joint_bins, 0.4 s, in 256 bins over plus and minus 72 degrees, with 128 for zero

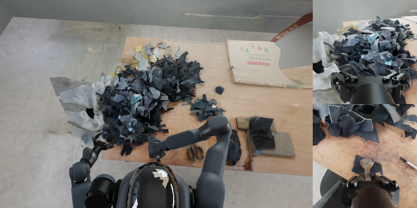R joints 19 71 -85 120 150 -11 71, 221 0 35, 0 0 -100, 49 -87 0, 17. L joints 109 -80 -73 -136 -15 34 44, 307 329 166, 80 -22 -56, -26 -96 -1, 103. Camera 67 3 1241, 42 2 -91, 7 -100 1

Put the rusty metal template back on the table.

133 110 122 134 120 116 121 3 128 128 128 128 128 128 128 255
